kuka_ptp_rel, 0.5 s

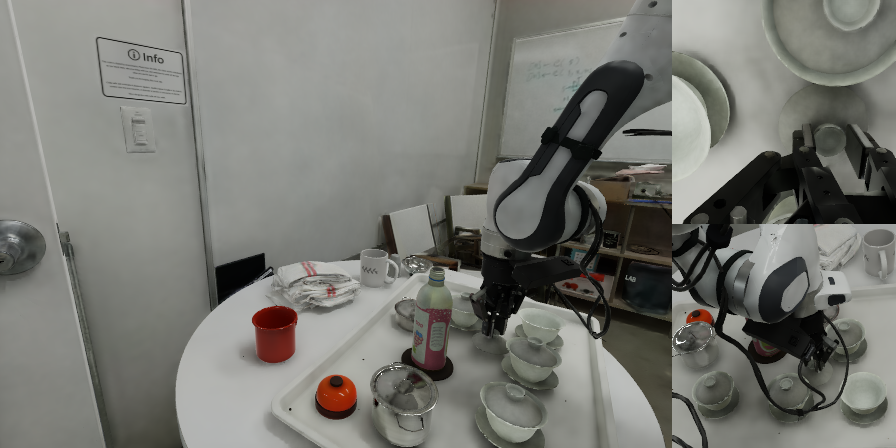R joints 11 41 -14 -121 25 159 6, 546 -54 59, -2 -1 -100, 47 88 -2, 25. Camera 425 611 435, 61 -75 -26, -77 -64 2

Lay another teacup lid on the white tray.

PTP_REL {A1 -0.40, A2 1.16, A3 0.49, A4 0.66, A5 0.14, A6 0.58, A7 0.13}
GRIP(0.0)
